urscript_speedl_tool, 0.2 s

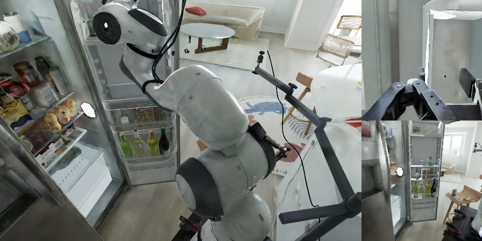R -161 164 814, 3 7 100, 2 100 -7, 50. Camera 1778, 0 67 75, 100 0 0

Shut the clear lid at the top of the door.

speedl(in_tool([0.000, 0.001, -0.002, 0.00, 0.00, 0.00]), a=5)
rq_move(110)
